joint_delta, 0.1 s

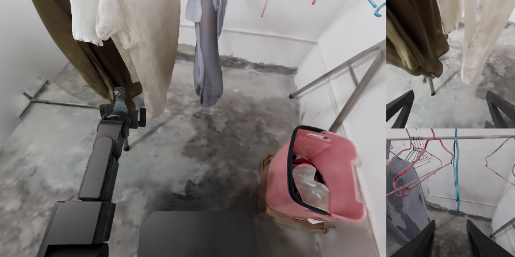R joints -5 32 -21 -125 -41 0 48, 530 -357 1141, 99 9 -5, 9 -100 0, 42. L joints 5 -8 -1 86 -1 -1 -33, 604 264 790, 84 7 -53, -1 -99 -16, 99. Torso joints 60. Base. Camera 220 24 1306, 50 0 -86, 0 -100 0

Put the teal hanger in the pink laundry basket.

R415552537540482473583499 B500500500
